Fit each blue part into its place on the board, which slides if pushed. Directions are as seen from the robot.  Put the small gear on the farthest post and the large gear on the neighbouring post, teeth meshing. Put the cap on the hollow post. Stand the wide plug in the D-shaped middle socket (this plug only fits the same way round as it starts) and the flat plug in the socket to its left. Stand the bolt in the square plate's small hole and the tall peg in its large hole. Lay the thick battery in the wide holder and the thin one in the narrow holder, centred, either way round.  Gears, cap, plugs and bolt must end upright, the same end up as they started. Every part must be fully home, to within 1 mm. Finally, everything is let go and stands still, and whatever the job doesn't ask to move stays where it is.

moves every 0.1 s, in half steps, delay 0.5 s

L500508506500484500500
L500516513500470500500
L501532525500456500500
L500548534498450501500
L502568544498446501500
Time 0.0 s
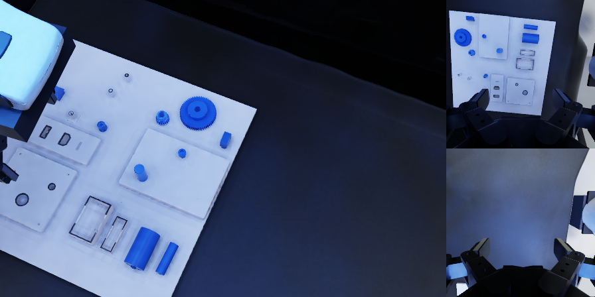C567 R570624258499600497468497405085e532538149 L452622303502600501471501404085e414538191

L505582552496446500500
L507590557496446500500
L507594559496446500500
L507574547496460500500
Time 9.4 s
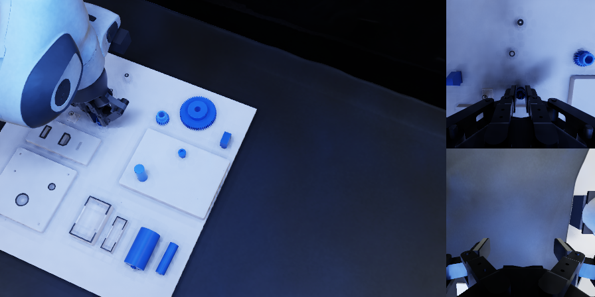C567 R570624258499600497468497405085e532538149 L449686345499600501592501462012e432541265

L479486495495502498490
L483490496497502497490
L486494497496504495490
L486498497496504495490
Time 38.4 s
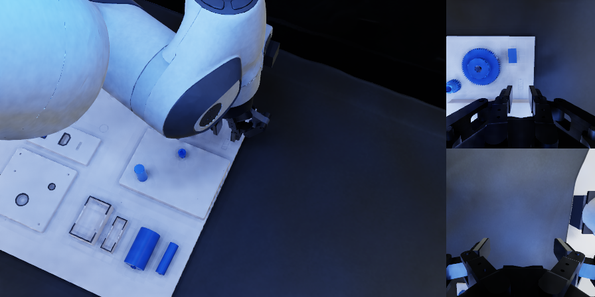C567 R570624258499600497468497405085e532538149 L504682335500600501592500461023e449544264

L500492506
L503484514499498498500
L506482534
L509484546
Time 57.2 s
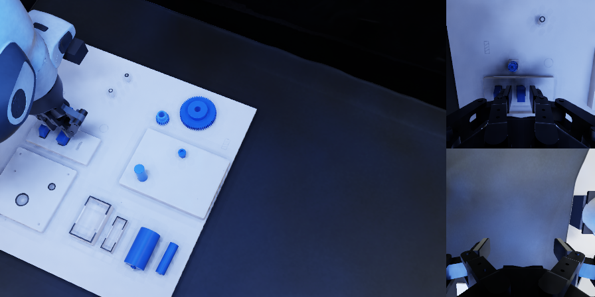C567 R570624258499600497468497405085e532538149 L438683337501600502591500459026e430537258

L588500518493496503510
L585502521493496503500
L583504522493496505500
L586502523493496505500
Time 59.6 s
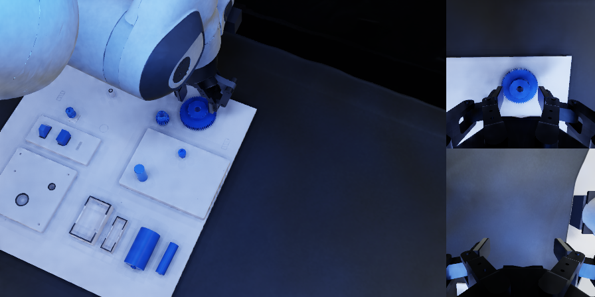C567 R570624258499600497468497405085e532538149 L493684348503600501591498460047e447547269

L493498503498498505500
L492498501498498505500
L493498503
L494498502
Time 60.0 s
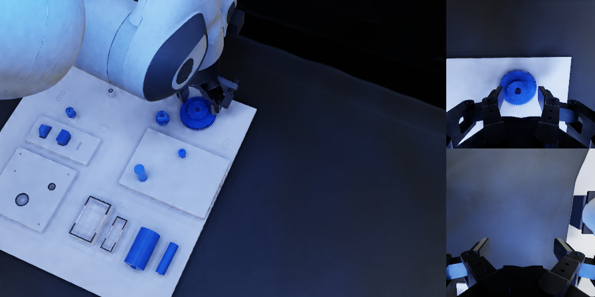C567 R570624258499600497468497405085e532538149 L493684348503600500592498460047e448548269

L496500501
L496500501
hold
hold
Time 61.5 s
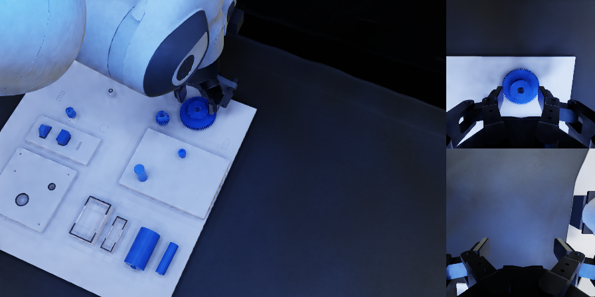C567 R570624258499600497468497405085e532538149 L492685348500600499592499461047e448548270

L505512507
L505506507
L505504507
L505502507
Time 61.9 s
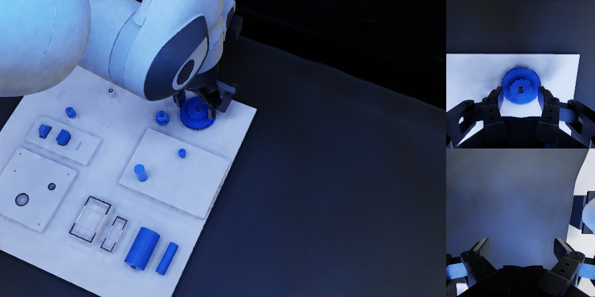C567 R570624258499600497468497405085e532538149 L492688348500600498592499461047e448549271

L505502507
L503502503
hold
hold
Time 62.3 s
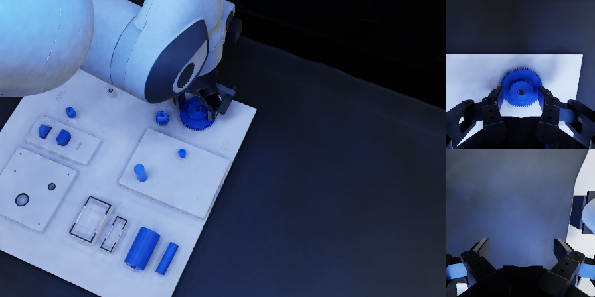C567 R570624258499600497468497405085e532538149 L492689348500600498592499461047e449550272

hold
hold
hold
hold
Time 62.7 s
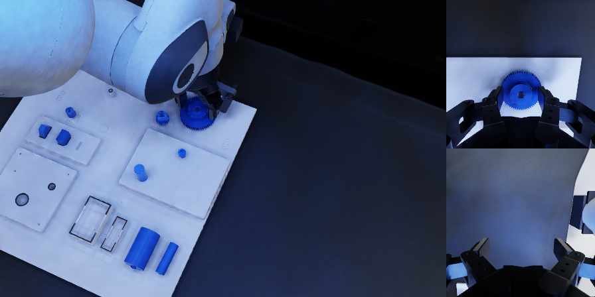C567 R570624258499600497468497405085e532538149 L492689349501600499592499461047e449550272

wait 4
L498498501500500500460
L498498501500500500460
L500498500500500500460
L500498500500500500465
L500498500500500500469
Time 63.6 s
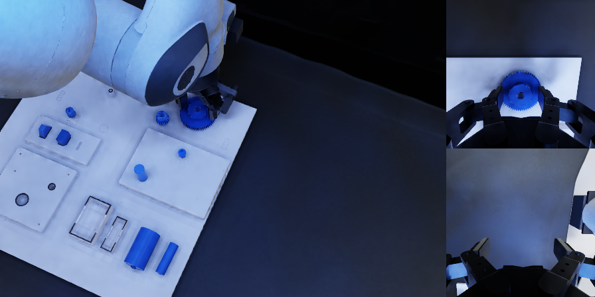C567 R570624258499600497468497405085e532538149 L492689348501600499592499461046e449550272

L500498500500500500469
L500498500500500500469
hold
hold
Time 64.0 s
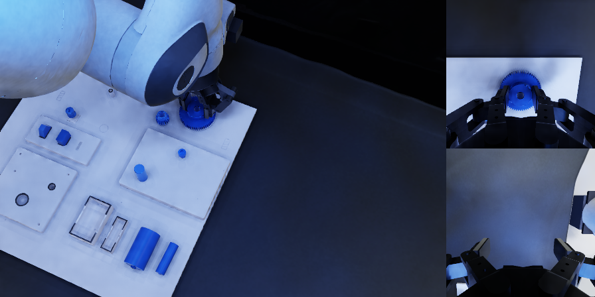C567 R570624258499600497468497405085e532538149 L492689349500600499592499461031e449550272

hold
hold
L500500500
L500502500
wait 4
L500488500
L500476500
L496462500
L493450498
L468448499
L447448501
L421462506
L405476508
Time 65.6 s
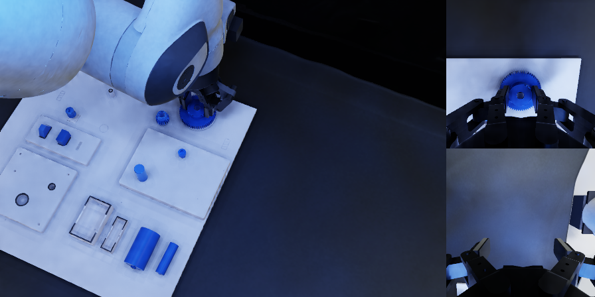C567 R570624258499600497468497405085e532538149 L492688349501600500592499461031e449549271

L410488506
L410496506
L415498507
L429496505
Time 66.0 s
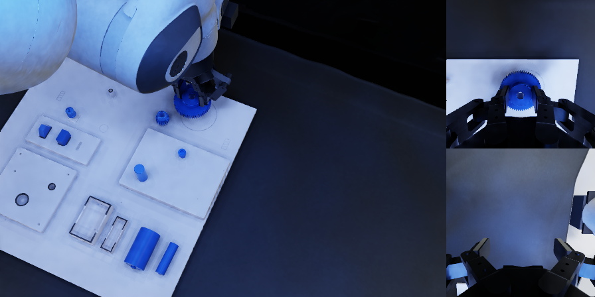C567 R570624258499600497468497405085e532538149 L486681352500600502592501461031e445546268

L434496506
L439496504
L451496501
L458498501
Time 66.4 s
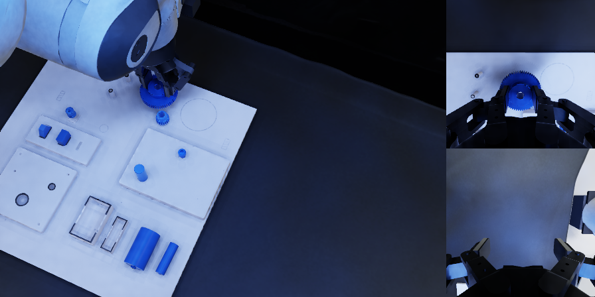C567 R570624258499600497468497405085e532538149 L472680355499600501592502461031e441544268

L466500500
L472500500
L478500500
L485504499
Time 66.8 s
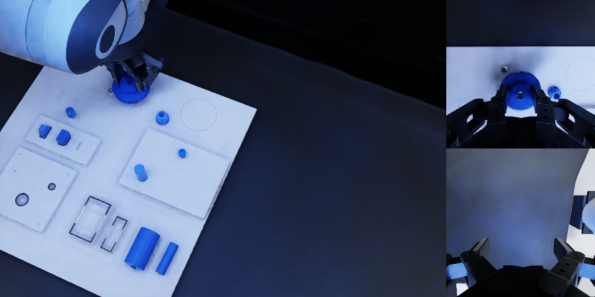C567 R570624258499600497468497405085e532538149 L462680356498600501592502460031e439544268

L487508500
L489510500
L492512501
L494514502
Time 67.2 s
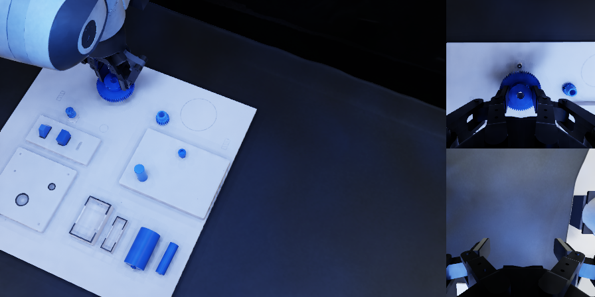C567 R570624258499600497468497405085e532538149 L457681357498600500592502460031e437544268

L499518503
L501516502
L501516504
L503514503
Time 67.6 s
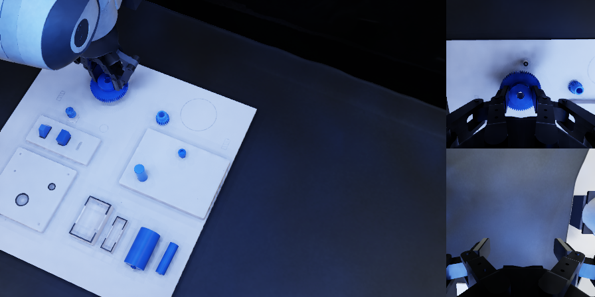C567 R570624258499600497468497405085e532538149 L455681357498600500592502460031e436544269

L501512504
L501510504
L501510504
L501510504
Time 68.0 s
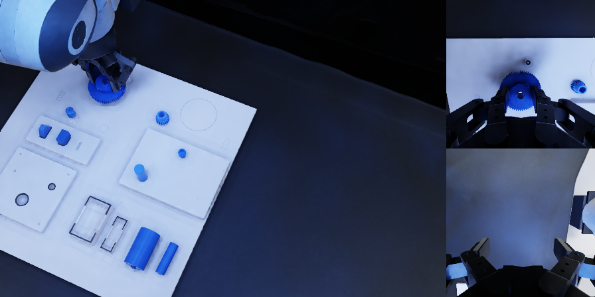C567 R570624258499600497468497405085e532538149 L454682357498600500592502460031e436544269

L503508503
L506504504
L508500503
L508498503
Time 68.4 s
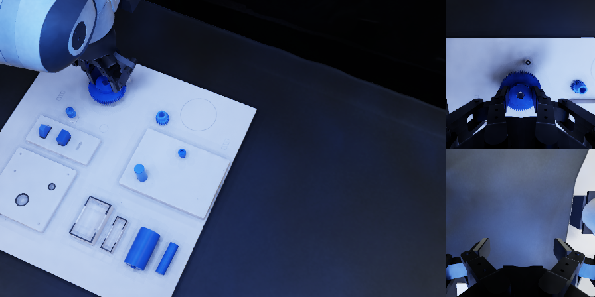C567 R570624258499600497468497405085e532538149 L454682357499600500592500461031e436545269

L506496504
L501498504
hold
hold
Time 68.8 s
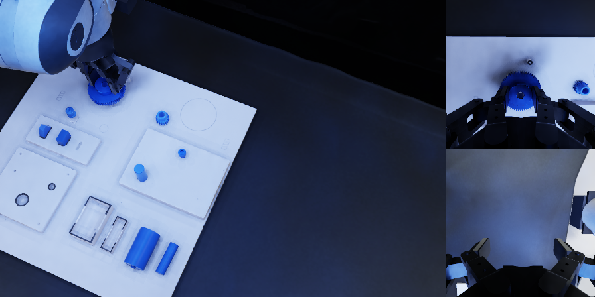C567 R570624258499600497468497405085e532538149 L454683357500600499592499461031e436545270

hold
hold
hold
hold
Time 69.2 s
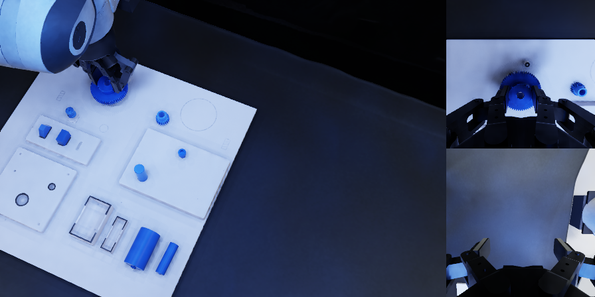C567 R570624258499600497468497405085e532538149 L455683357501600500592499461031e436545270

hold
L502502499
L503504501
L503508501
L501508502
L500508500
L500508500
L501508502
L501508502
L501506502
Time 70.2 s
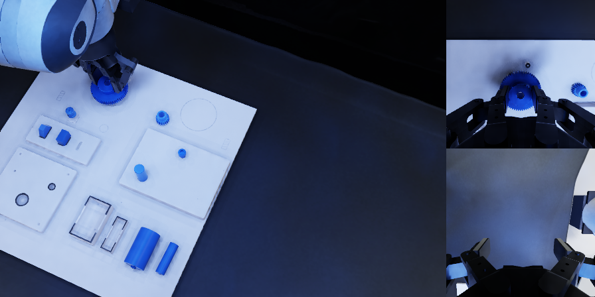C567 R570624258499600497468497405085e532538149 L455684358501600499592499461031e436545271

L501506502
L501504502
hold
hold
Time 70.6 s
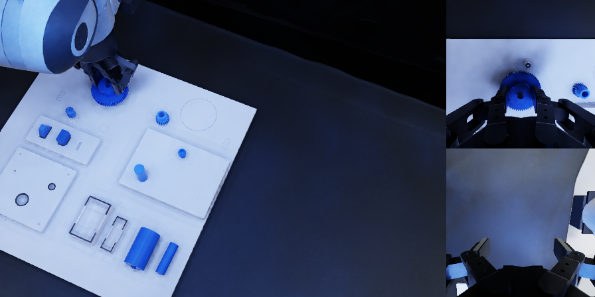C567 R570624258499600497468497405085e532538149 L455685357501600499592499461031e436546271

hold
hold
hold
hold
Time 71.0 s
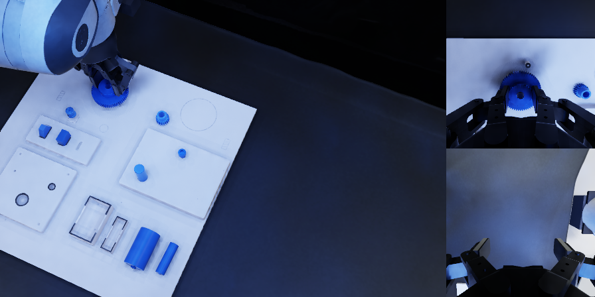C567 R570624258499600497468497405085e532538149 L455686357500600499592499461031e436546272

hold
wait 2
L499504498
L499506498
L499510498
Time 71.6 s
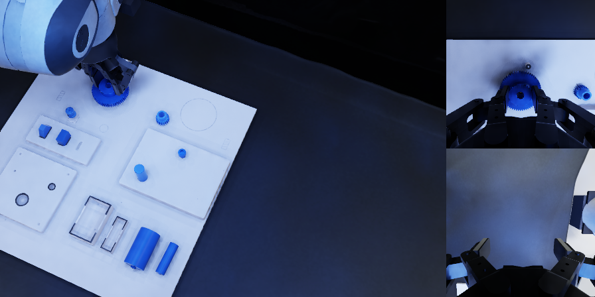C567 R570624258499600497468497405085e532538149 L455686358501600499592499461031e436547272

L499512498
L499512498
L499512498
L499512498
L499512498
L499510498
L499510498
L499510498
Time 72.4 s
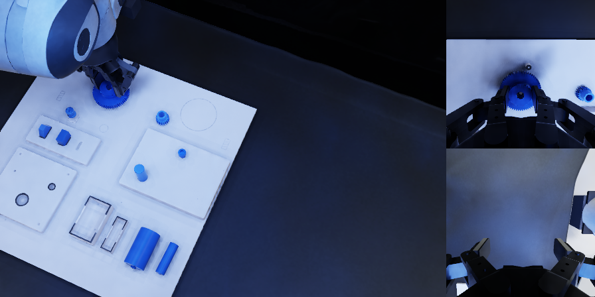C567 R570624258499600497468497405085e532538149 L455688358501600499592499461031e437547273

L499512498
L499512498
L499512498
L499512498
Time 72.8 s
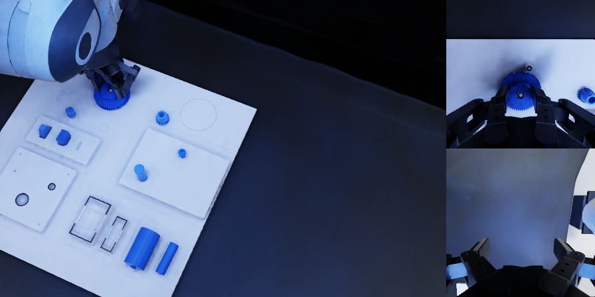C567 R570624258499600497468497405085e532538149 L455689358501600500592499461031e437548274

L499512498
L499510498
L499510498
L499510498
L499510498
L499506498500500500514
L499502498500500500514
L499500498500500500514
L499498498500500500513
L500482496498500501505
L500464496
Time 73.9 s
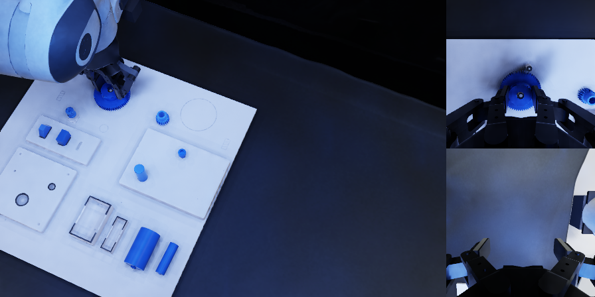C567 R570624258499600497468497405085e532538149 L455689358501600500592499461031e437548274

L500454496
L500446496
L510446486
L521448477
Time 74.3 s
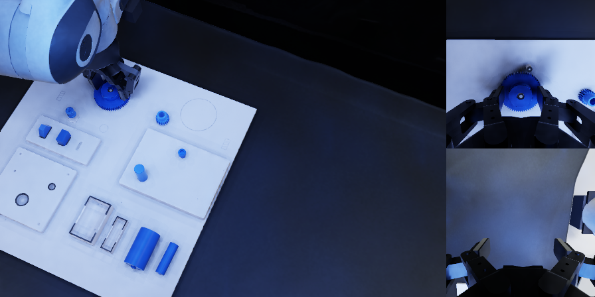C567 R570624258499600497468497405085e532538149 L455690358501600500592499461045e437548274

L545458462
L566468447
L575476439496500501485
L572480436497500503485
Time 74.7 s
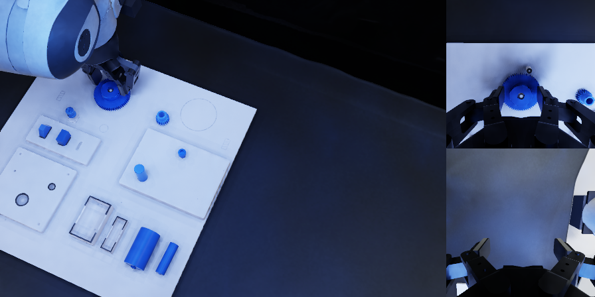C567 R570624258499600497468497405085e532538149 L455686359501600501592499461045e437547272

L554482445497498503488
L538484454
L526484462
L520486467
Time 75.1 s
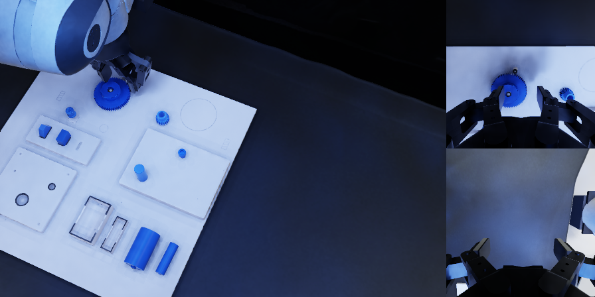C567 R570624258499600497468497405085e532538149 L465683355502600501592499460037e439545269

L513486472
L509488473
L508492476
L506494476
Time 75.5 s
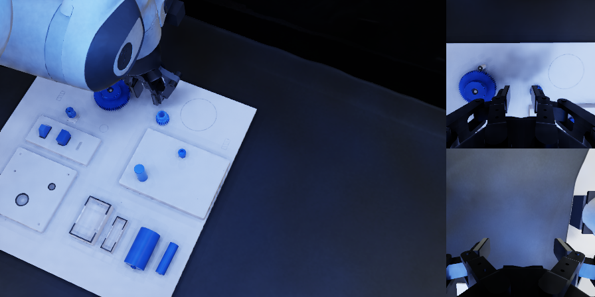C567 R570624258499600497468497405085e532538149 L474683350502600500592498461030e442544267

L505494479
L502498482
L501500485
L498500488
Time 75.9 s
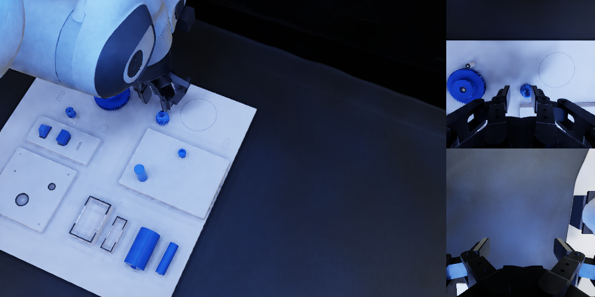C567 R570624258499600497468497405085e532538149 L476684348502600499592498461030e443544267

L496498489
L496496491
L496496491
L497496493
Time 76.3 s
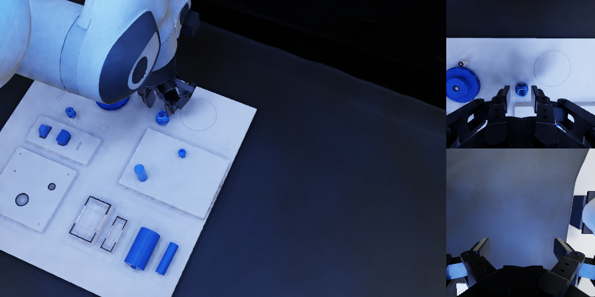C567 R570624258499600497468497405085e532538149 L477684347502600499592498461030e443544267

L497496493
L497496493
L495494493
L494494496
L495492498
L496492500
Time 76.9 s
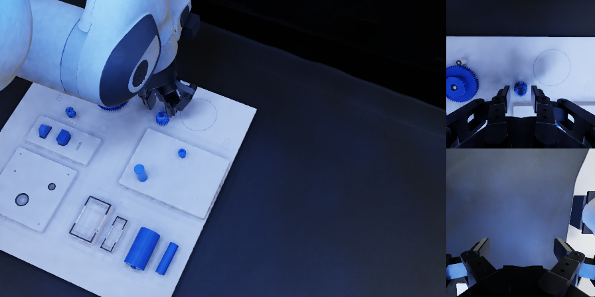C567 R570624258499600497468497405085e532538149 L478685346502600499592498461030e443544267

L496494500
L496496500
L496498500
hold
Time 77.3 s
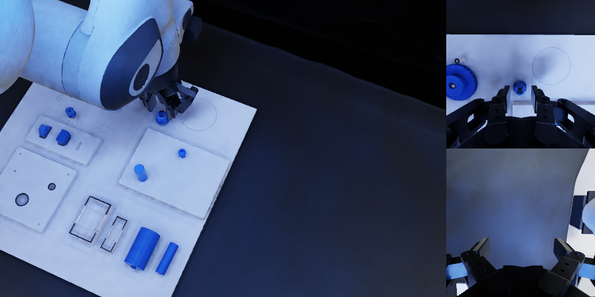C567 R570624258499600497468497405085e532538149 L478685346500600499592499461030e443544266

hold
hold
hold
hold
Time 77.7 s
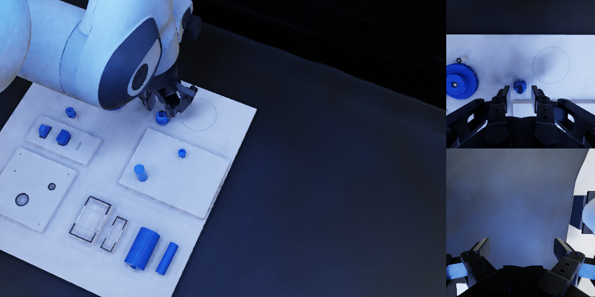C567 R570624258499600497468497405085e532538149 L477684346500600500592500461030e443544266

hold
L502510499
L502516499
L502518499
L503522501
L504526505
L505528507
L505528509
